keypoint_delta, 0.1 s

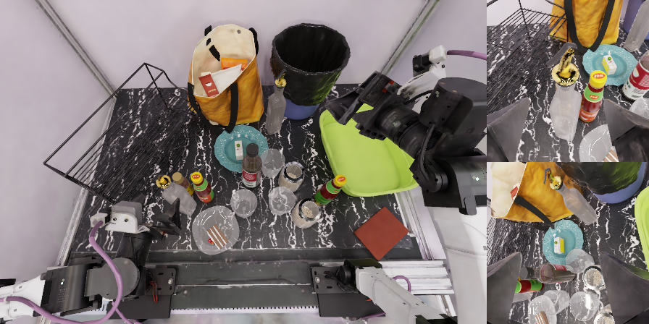R 217 396 315, -28 35 90, 85 53 6, 86. L -213 518 149, 10 9 99, 100 0 -10, 86. Camera 780, -2 90 43, 100 2 0

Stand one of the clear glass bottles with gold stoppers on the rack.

L500509510500501500500500500
